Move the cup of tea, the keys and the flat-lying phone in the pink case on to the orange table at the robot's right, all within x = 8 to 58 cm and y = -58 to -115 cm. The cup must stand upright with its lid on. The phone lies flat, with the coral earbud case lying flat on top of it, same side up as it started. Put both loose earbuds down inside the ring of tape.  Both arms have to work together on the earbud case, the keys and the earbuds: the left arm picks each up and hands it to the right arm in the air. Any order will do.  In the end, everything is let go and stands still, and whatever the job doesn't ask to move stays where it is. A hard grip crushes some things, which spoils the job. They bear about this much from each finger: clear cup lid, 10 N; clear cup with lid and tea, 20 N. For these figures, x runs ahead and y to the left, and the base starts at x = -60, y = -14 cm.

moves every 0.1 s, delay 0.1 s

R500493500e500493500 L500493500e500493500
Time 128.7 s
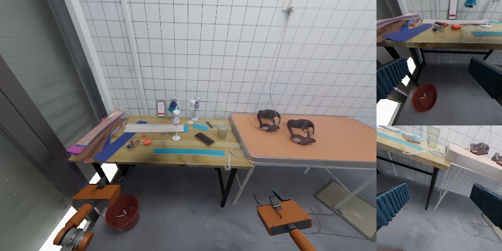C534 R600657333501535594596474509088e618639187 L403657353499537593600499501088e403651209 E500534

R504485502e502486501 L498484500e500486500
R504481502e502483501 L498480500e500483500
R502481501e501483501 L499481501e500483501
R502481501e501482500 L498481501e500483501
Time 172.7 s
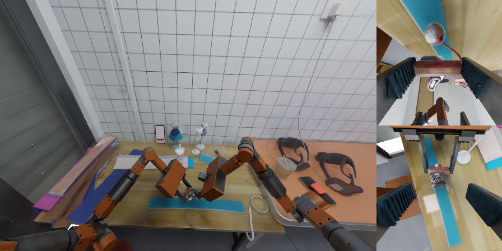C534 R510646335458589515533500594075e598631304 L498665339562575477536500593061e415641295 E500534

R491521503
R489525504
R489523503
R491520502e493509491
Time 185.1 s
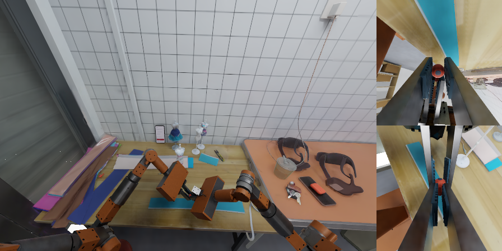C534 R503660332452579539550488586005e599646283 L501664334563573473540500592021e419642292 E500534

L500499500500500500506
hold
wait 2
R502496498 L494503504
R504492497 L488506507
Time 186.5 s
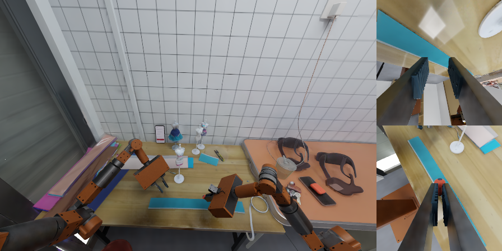C534 R525655328452583529556504583005e614644279 L460670350543586471576482562027e394632306 E500534

R547506502493506502495 L439503521510521505500e473481513
R548507502495506501495 L440502521509520506500
R548508500497506501495e532498467 L439502520508520507500
R547509500499506502495e532497461 L439501520508520507500
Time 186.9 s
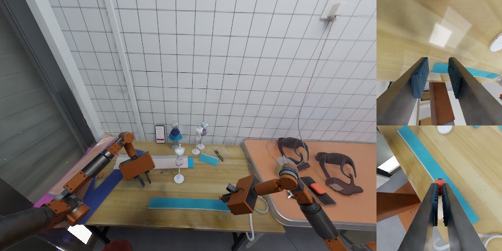C534 R545658329452583526562512577005e629642268 L434671359526592472594482531027e382623311 E500534

R546511498501506502495 L439500520508519507505
R547511499503506502495 L439500520508518507505
R547511498504505502495 L439500519508517507500
R548512498505506502495 L439500519508517507500
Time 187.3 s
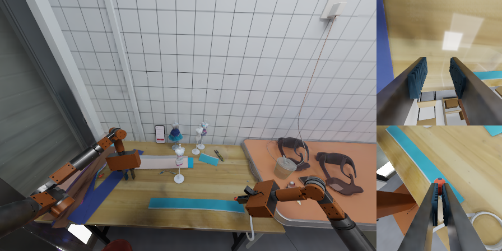C534 R564661328450580534568511573005e643638248 L408672368510597479600490500032e369615313 E500534

R547513498506506501495 L439500519509516506500
R546513496506506500495 L438499518509515504500e471492488
R542512496505505501495 L439499517509515502500e471494485
R538511496505504500495 L443499517510514501500
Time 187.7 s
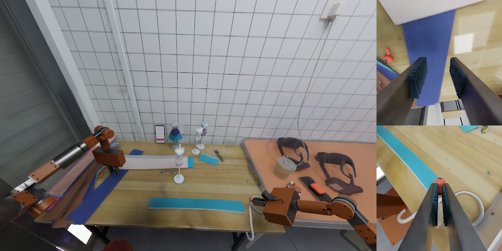C535 R583666328452574546573506568005e652631227 L382672377500600493596498474032e357610310 E500534

R531509497504504500495 L450500514508511500500
R524508497503504500495 L457500511506509499500
R518506498502503499495 L470499508504507499500
R512504498501501500495 L480499505503505499500
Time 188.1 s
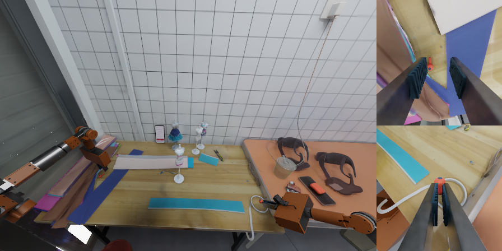C535 R594669327455572553577501564005e656625216 L363672382501600503592500460032e348607305 E500534

R506501500 L490500503
R502501499 L497500500
hold
hold
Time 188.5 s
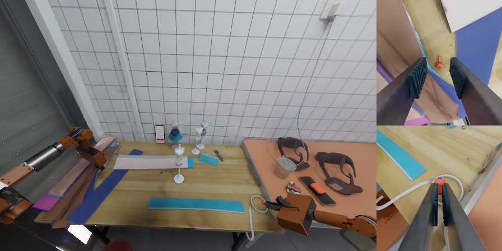C535 R595669327455571554577501564005e656624214 L361672383502600504590500457032e346606304 E500534

hold
L500499500500500500486
L500499500500500500486
L500500500500500500493
hold
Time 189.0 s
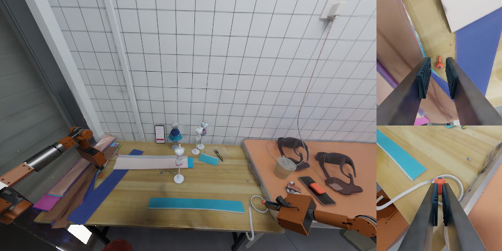C535 R595669327455571554577501564005e656624214 L361672383502600504590500457019e346606304 E500534

hold
hold
R499504502 L500508500500499500500
R498509504 L501516500
R495514508 L501520499499499500500
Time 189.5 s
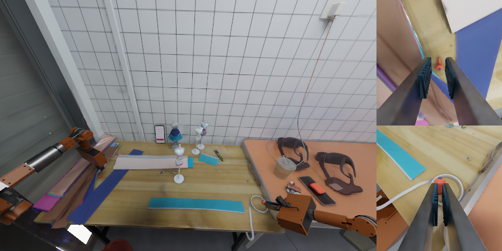C535 R595671328455571554577501564005e655626215 L361675383502600505591500458019e346607303 E500534

R493518511 L501521499499498500500
R494518509 L501517499
R496518506 L500513498
R498514502 L499512498
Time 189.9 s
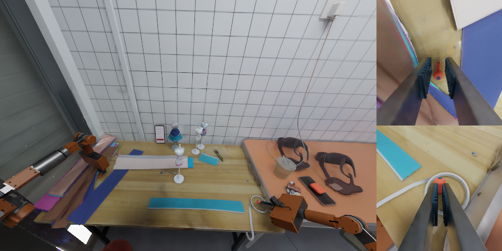C535 R593679332455571554577501564005e651630217 L361682383502600504592500460019e348610303 E500534

R499510500 L500512498
R500505500 L500507499
hold
hold
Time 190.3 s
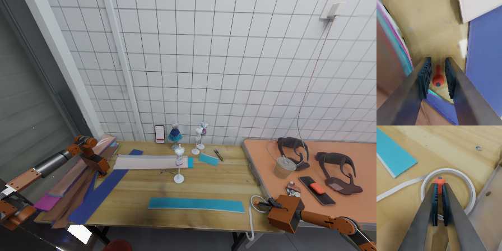C535 R593682332455571554577501564005e650631217 L361685383502600504592500460019e349611302 E500534

hold
R500500500501500500514 L500500500500500500482
R500500500501500500511 L500500500500500500482
R500500499500500500505 L500499500500500500492
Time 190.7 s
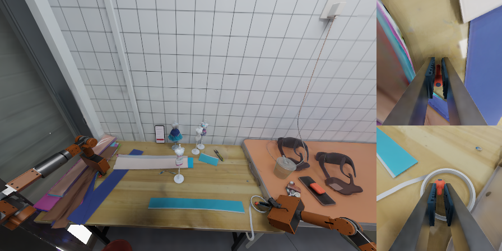C535 R593682332455571554577500564017e650631217 L361685383502600504592500460005e349611302 E500534

hold
hold
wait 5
R500495499 L500492500
R501490498 L500484500
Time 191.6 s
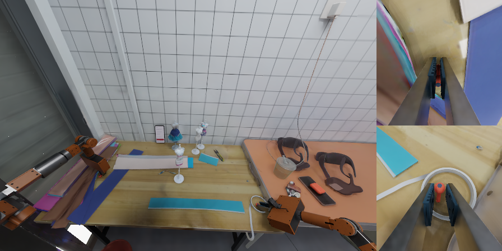C535 R593681332455571554577501564016e651631217 L362685382502600503591499459005e348610303 E500534

R503482497 L500475499
R504477496 L501467497499501501496
R502478497 L502474486493503503496
R499480497 L503483476488504504496
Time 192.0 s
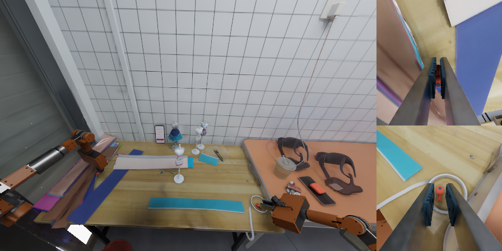C535 R594673330455571554577501564016e653628217 L361673379500600499591500457005e347607304 E500534

R489486500500497500500 L506489463481506500496
R480491502500495500500 L508493453475508496496
R472492504500494500500 L511493451476506488496
R465492506501492500500 L515494450477503481496
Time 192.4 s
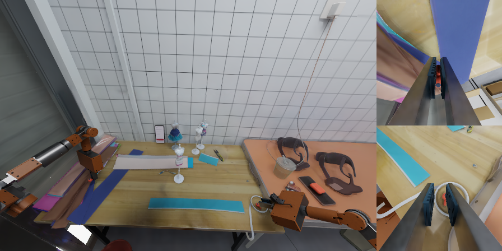C535 R586669330451571551573501568016e652630223 L366670359506593464585476452005e349604308 E500534

R458490508501491501500 L527495456481494480496
R453489507501490501500 L540495464486486481496
R452488508501490501505 L551497474490479487496e504532479
R451488508501490501505 L558498482491474493496e508539474
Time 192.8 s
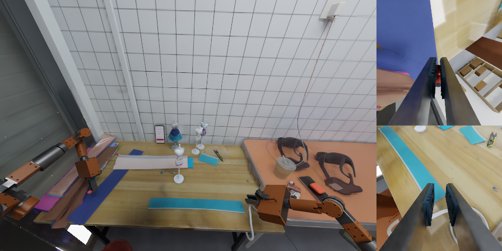C534 R567665333444570543562501579019e645637237 L381667343537578449582446478005e350611304 E500534

R450487508501489501505 L562500489491473497496
R450487508501489501500 L562500494491473502496
R451486509501490501500 L563500498490473505496
R451486507501490501500 L562500502489473506496
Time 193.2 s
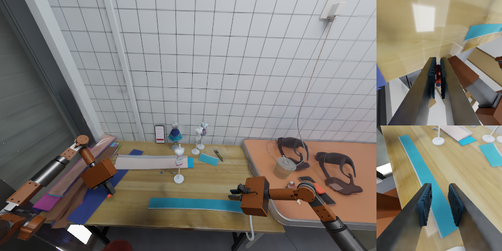C534 R546660336437570534548501588023e634643255 L409667340556572459583448522005e356625295 E500534

R451485507501489501505 L563500505489473507496
R451484507501489502505 L563500506488473508496
R451484507501489502505 L563499506487473507496
R452484506501489501500 L563499507487473507496e544521499
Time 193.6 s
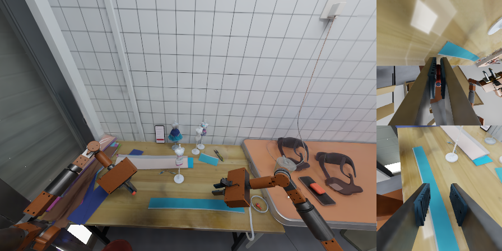C534 R525655339431568524533501594030e621644272 L436667343562573472568467565005e369635293 E500534

R452483507501490500500 L564499506487473506496e548520499
R453483507500490501500 L566498507487473505496
R457488506500491501500 L563499506487474505496
R462493504501493501500 L562498506487474504496
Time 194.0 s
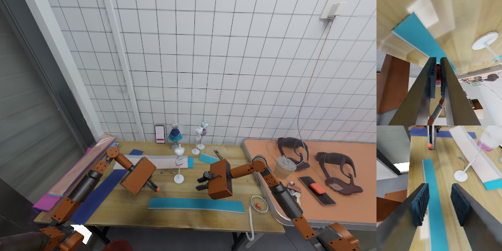C534 R506649342427568513519501598031e607643286 L463667347563576484536489593005e388642292 E500534

R470501503501495501500e474500509 L553495503490481503496
R477509503 L544491500494489501496
R484510501 L530491499498494500496
R489508500 L520492497e519499500
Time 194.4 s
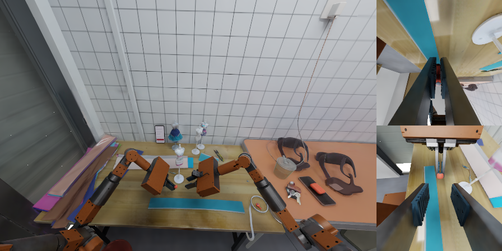C534 R495651344426567511515500599031e599642289 L482665347564577490516500599005e403644292 E500534

R495504500 L510495498
L503498499
hold
hold
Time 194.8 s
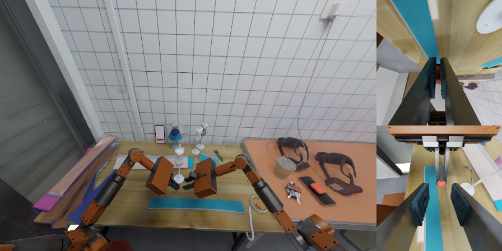C534 R494652344426567511515500599031e597643289 L485664346564576490516499599005e407644292 E500534

R496504502
R492509503
R489512502
R487513502
R488511501
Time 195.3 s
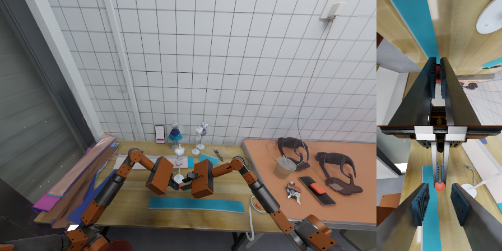C534 R490657345426567511515500599031e594643289 L485664346564576490516499599005e407644292 E500534

R490508501
R495504500500499500477
R499501499500499500477
R500500500500500500486
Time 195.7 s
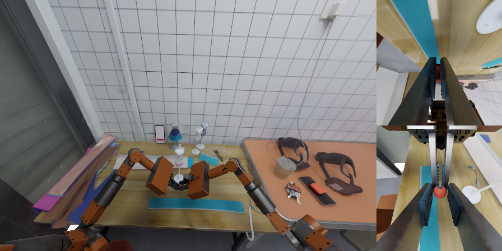C534 R487659345426567511514500599016e592644288 L485664346564576490516499599005e407644292 E500534

R500499500500500500492
R500500500500500499492
R500500500500500500492
hold
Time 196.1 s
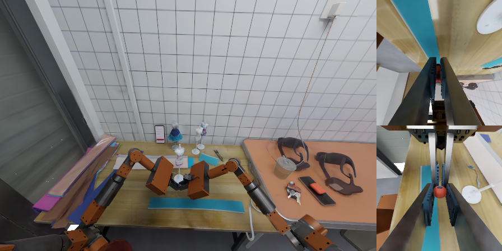C534 R487660345427567511514500599016e592644288 L485664346564576490516500599005e407644292 E500534

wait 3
L500499500500500500515
L500499500500500500515
L500500500500500500508
hold
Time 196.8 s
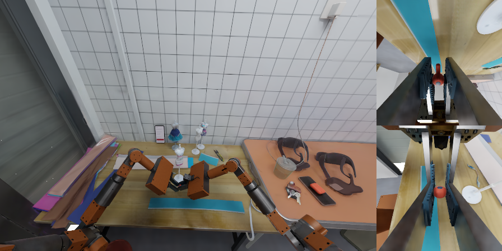C534 R487660345427567511514500599016e593644288 L485664346564576490516500599019e407644292 E500534

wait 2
R505494499 L496501501
R511489499 L493503502
R523488499 L487505502
R532489498 L483506502
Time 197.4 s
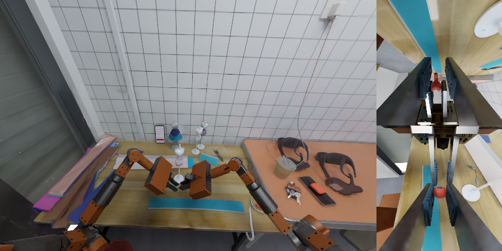C534 R492656344426567510513500599016e597644287 L482665347564576490516500599019e404644292 E500534

R545498499500501499490 L479500502
R555507498 L476494501
R560511498500501499490 L475489501
R562512498500502498490 L475484501
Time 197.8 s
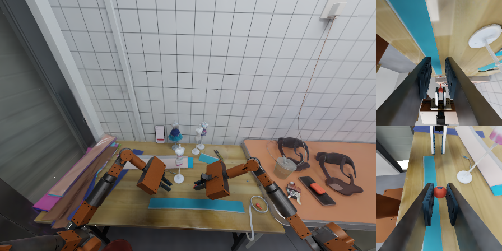C534 R514657343427567510514500599016e612643281 L472663347564576490516500599019e399644291 E500534

R563511498 L478485501
R562509497 L482488501
R563509497 L487491501
R563509498499501499490 L491494501
